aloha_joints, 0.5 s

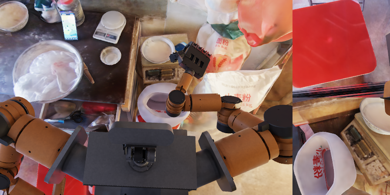R joints 141 -101 19 70 -38 -119 -68, 501 -175 114, 25 48 -84, -49 81 32, 74, tips -94 -69 153, -120 -145 155, -97 -166 153, -37 -90 43, -18 -109 36. L joints -45 -91 -21 62 -60 113 -122, 11 361 -92, 5 -1 -100, 81 59 4, 71, tips -94 69 153, -117 143 154, -93 162 152, -37 90 43, -18 109 35. Camera -153 -10 1214, 35 1 -94, 4 -100 1
[-0.780, -1.581, -0.361, 1.089, -1.044, 1.975, -2.133, 0.47, -0.094, 0.069, 0.153, -0.117, 0.143, 0.154, -0.093, 0.162, 0.152, -0.037, 0.090, 0.043, -0.018, 0.109, 0.035, 2.468, -1.767, 0.331, 1.218, -0.669, -2.077, -1.185, 0.50, -0.094, -0.069, 0.153, -0.120, -0.145, 0.155, -0.097, -0.166, 0.153, -0.037, -0.090, 0.043, -0.018, -0.109, 0.036]

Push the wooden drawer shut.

[-0.822, -1.551, -0.371, 1.150, -1.074, 1.925, -2.103, 0.46, -0.094, 0.069, 0.153, -0.117, 0.142, 0.154, -0.092, 0.161, 0.152, -0.036, 0.090, 0.043, -0.019, 0.109, 0.034, 2.468, -1.767, 0.331, 1.218, -0.669, -2.077, -1.185, 0.49, -0.094, -0.069, 0.153, -0.120, -0.145, 0.155, -0.097, -0.166, 0.153, -0.037, -0.090, 0.043, -0.018, -0.109, 0.036]
